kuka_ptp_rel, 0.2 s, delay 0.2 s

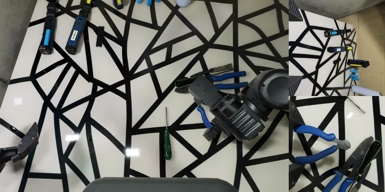R joints -68 -62 91 -127 -133 60 -69, 265 -220 61, 6 -10 -99, 67 -73 11, 81. L joints 62 9 49 -155 30 36 -31, 270 338 171, 80 -22 -56, -27 -96 -1, 108. Camera 145 2 846, 25 1 -97, 0 -100 -1

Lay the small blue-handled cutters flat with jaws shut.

R: PTP_REL {A1 3.28, A2 -2.86, A3 0.08, A4 -4.14, A5 0.03, A6 -9.65, A7 -1.10}
R: GRIP(40.3)
